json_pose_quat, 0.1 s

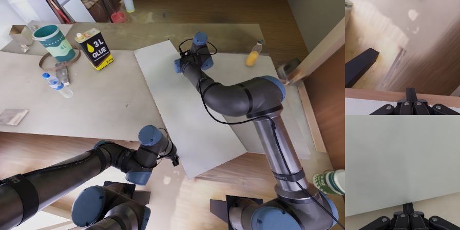R 924 -13 22, 35 18 -92, 81 44 39, 1. L 228 27 25, -1 -27 -96, 88 46 -13, 1. Camera 72 -6 758, 49 9 -87, 10 -99 -5
{"right": {"position": [0.924, -0.013, 0.022], "rotation": [0.104, 0.500, 0.843, 0.171], "gripper": 0.001}, "left": {"position": [0.228, 0.027, 0.025], "rotation": [0.064, 0.505, 0.853, -0.117], "gripper": 0.001}}

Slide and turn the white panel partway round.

{"right": {"position": [0.921, 0.000, 0.021], "rotation": [0.100, 0.482, 0.853, 0.173], "gripper": 0.000}, "left": {"position": [0.227, 0.010, 0.027], "rotation": [0.066, 0.489, 0.861, -0.122], "gripper": 0.000}}
